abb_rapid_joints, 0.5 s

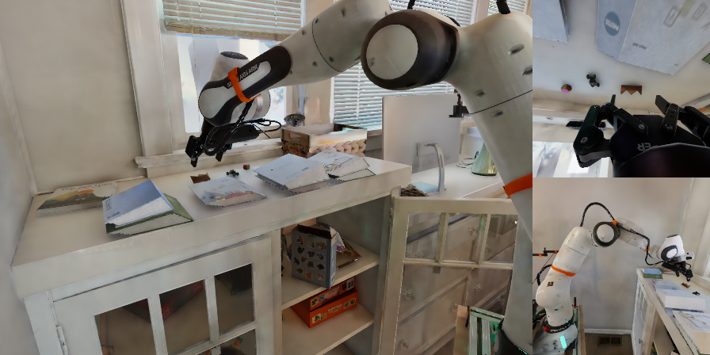R joints 2 29 -11 -85 4 143 2, 813 -103 67, 49 -10 -87, 19 98 -1, 87. Camera 127 547 277, 55 -79 -27, -82 -57 -3
MoveAbsJ [2.4,28.6,-11.3,-84.7,4.1,143.4,1.8], vmax, fine, tool0;
g_MoveTo 86.9;

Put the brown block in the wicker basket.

MoveAbsJ [1.5,30.1,-10.5,-82.7,4.3,143.2,2.0], vmax, fine, tool0;
g_MoveTo 87.3;
